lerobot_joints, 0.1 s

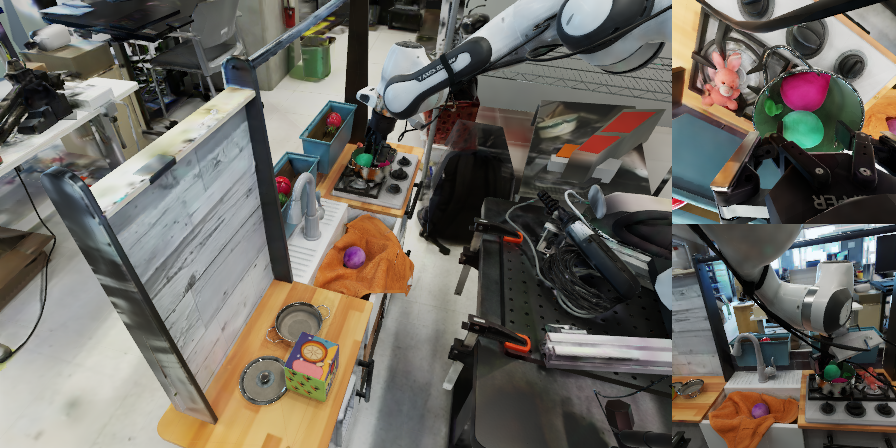R joints -48 75 24 -61 -22 142 -58, 677 -401 252, 20 2 -98, -52 85 -9, 72. Camera 437 581 883, 25 -71 -66, -94 -34 1
{"j1.pos": -47.6, "j2.pos": 75.4, "j3.pos": 24.1, "j4.pos": -61.5, "j5.pos": -22.4, "j6.pos": 142.4, "j7.pos": -57.7, "grip.pos": 82}

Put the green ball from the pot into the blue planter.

{"j1.pos": -46.5, "j2.pos": 80.2, "j3.pos": 25.1, "j4.pos": -54.7, "j5.pos": -21.4, "j6.pos": 141.8, "j7.pos": -59.3, "grip.pos": 81}
